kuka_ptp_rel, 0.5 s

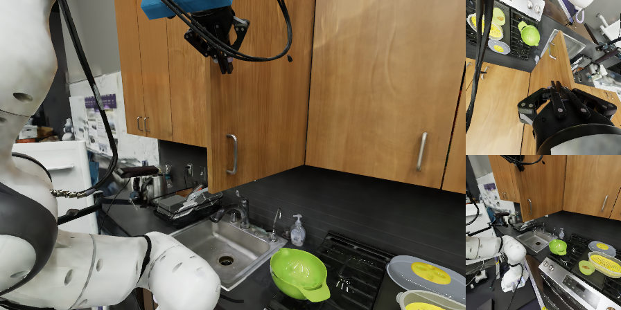R joints 16 -60 -13 -93 12 71 -27, 143 5 810, 51 42 -75, -64 77 -1, 10. Camera -97 -447 722, 48 85 -20, 87 -49 0

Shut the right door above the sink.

PTP_REL {A1 3.05, A2 0.62, A3 0.29, A4 -4.31, A5 1.81, A6 5.10, A7 -2.28}
GRIP(9.7)
